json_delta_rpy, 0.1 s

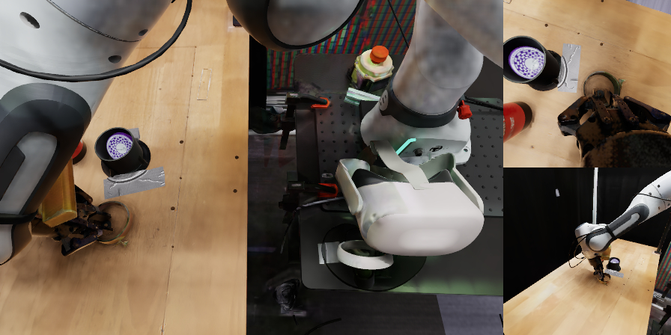R 576 236 16, -38 -16 -91, -38 92 0, 25. Camera 274 405 621, 3 -46 -89, -100 -7 0

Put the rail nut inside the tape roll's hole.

{"arm": {"position": {"x": -1.4, "y": -0.6, "z": 11.8}}}
